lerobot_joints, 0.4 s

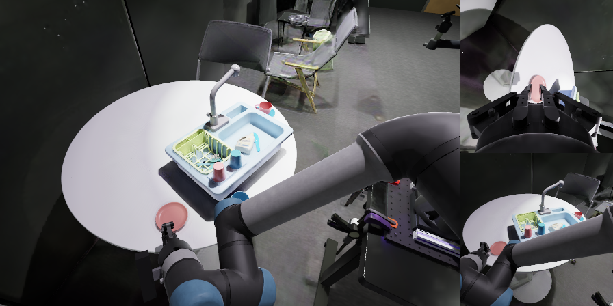R joints -144 -34 73 -155 -136 -22, 695 448 60, 67 -40 -62, 40 -51 76, 19. Camera 436 586 658, 30 -60 -74, -89 -45 0
{"j1.pos": -144.3, "j2.pos": -34.3, "j3.pos": 72.7, "j4.pos": -155.1, "j5.pos": -135.6, "j6.pos": -21.6, "grip.pos": 22}

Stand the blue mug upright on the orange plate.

{"j1.pos": -148.1, "j2.pos": -42.5, "j3.pos": 72.8, "j4.pos": -136.7, "j5.pos": -121.1, "j6.pos": -31.0, "grip.pos": 29}
